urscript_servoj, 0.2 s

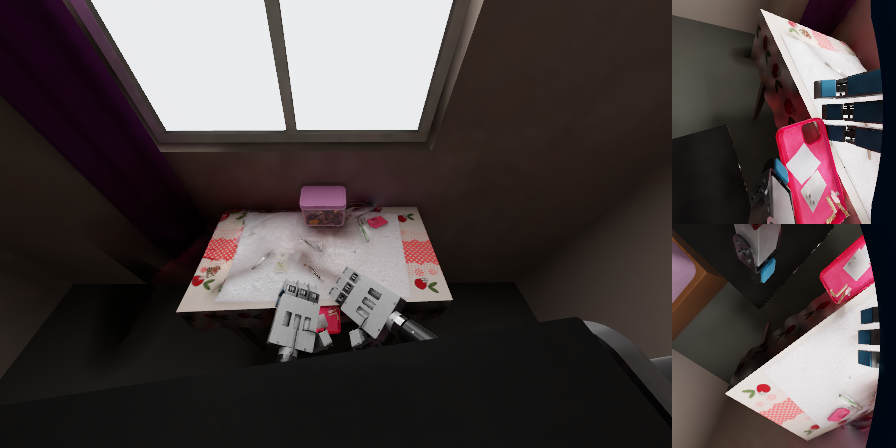R joints 102 -92 7 103 -43 -63 -147, 324 -123 62, -1 -44 -90, -99 -9 6, 141, tips -103 -34 149, -165 -202 126, -134 -217 126, -104 -235 124. L joints -82 -104 -22 61 -69 59 -84, 362 64 16, 14 37 -92, 95 21 23, 63, tips -101 51 143, -115 141 143, -85 152 141, -46 146 129. Torso joints 507. Base. Head -8 49. Camera 128 -9 707, 65 -9 -75, -14 -99 0
servoj([1.7734, -1.6016, 0.1264, 1.7892, -0.7498, -1.1004, -2.5739]) # right
rq_move(2) # right
set_thumb([-0.103, -0.034, 0.149]) # right
set_index([-0.165, -0.202, 0.126]) # right
set_middle([-0.134, -0.217, 0.126]) # right
set_ring([-0.104, -0.235, 0.124]) # right
servoj([-1.4279, -1.8169, -0.3835, 1.0732, -1.2103, 1.0294, -1.4654]) # left
rq_move(144) # left
set_thumb([-0.101, 0.051, 0.143]) # left
set_index([-0.115, 0.141, 0.143]) # left
set_middle([-0.085, 0.152, 0.141]) # left
set_ring([-0.046, 0.146, 0.129]) # left
set_torso([0.507])
set_base([0.000, 0.000, 0.0000])
set_head([-0.1441, 0.8494])

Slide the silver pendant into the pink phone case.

servoj([1.7968, -1.5876, 0.1467, 1.7943, -0.7176, -1.0865, -2.5832]) # right
rq_move(1) # right
set_index([-0.165, -0.202, 0.125]) # right
set_middle([-0.133, -0.217, 0.126]) # right
rq_move(149) # left
set_index([-0.116, 0.142, 0.143]) # left
set_ring([-0.046, 0.145, 0.129]) # left
set_base([0.000, 0.000, 0.0003])
